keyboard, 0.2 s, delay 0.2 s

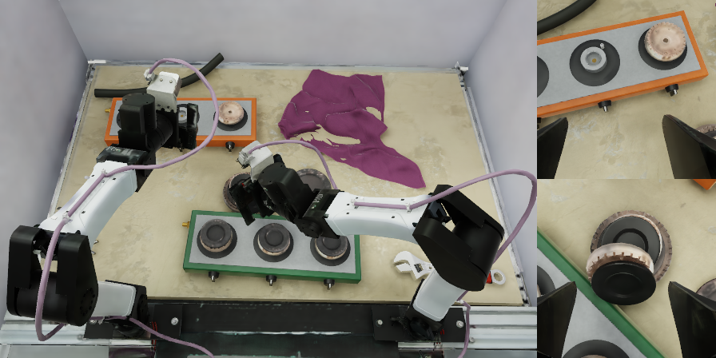R -20 863 446, -54 55 63, 76 0 66, 87. L -199 778 578, 19 46 87, 98 0 -22, 87. Camera 962, 1 87 49, 100 -1 0

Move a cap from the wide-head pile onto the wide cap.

R> f7
